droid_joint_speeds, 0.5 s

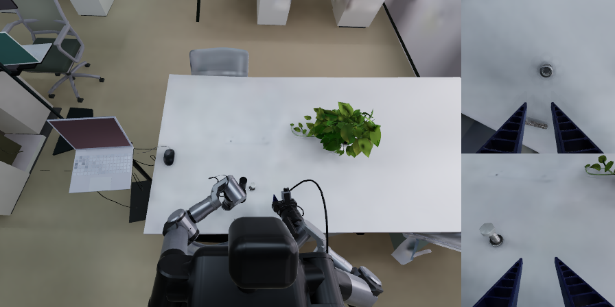R joints 7 -51 29 -133 9 48 -37, 365 -225 121, 81 13 -57, 16 -99 0, 46. L joints -49 15 -45 -85 39 99 -8, 329 20 46, 1 1 -100, 64 -77 -1, 36. Camera 48 51 1256, 45 -2 -89, -2 -100 1

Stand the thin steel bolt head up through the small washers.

[0.00, 0.00, 0.00, 0.00, 0.00, 0.00, 0.00, 0.55, 0.61, 0.06, 0.23, -0.63, -0.14, -0.13, -1.49, 0.64]
